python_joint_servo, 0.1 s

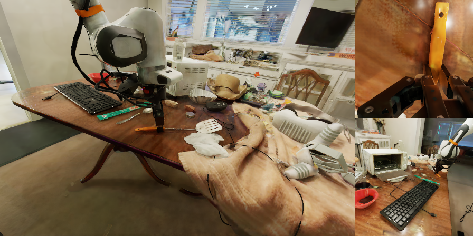R joints -33 35 -1 -119 -4 163 20, 504 -352 14, 9 -10 -99, 78 63 0, 16. Camera 110 -599 294, 81 37 -45, 46 -88 9
arm.servo_j([-0.581, 0.612, -0.022, -2.073, -0.062, 2.842, 0.350])
arm.gripper.move(0.016)

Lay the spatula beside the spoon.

arm.servo_j([-0.579, 0.610, -0.023, -2.081, -0.063, 2.848, 0.351])
arm.gripper.move(0.000)
